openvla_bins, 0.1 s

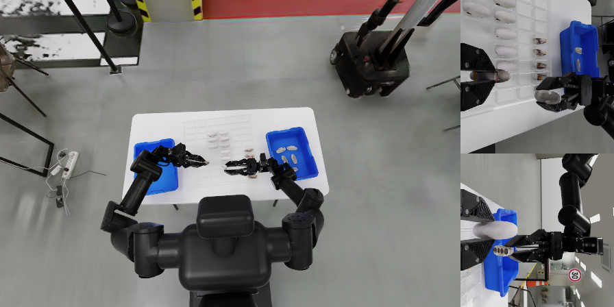R -21 79 1221, -100 6 -2, -6 -93 37, 22. L -149 47 1231, 79 19 59, 4 93 -36, 12. Camera 1328, 0 -37 -93

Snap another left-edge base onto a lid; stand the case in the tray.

128 128 128 128 128 128 0 135 132 124 130 142 123 0
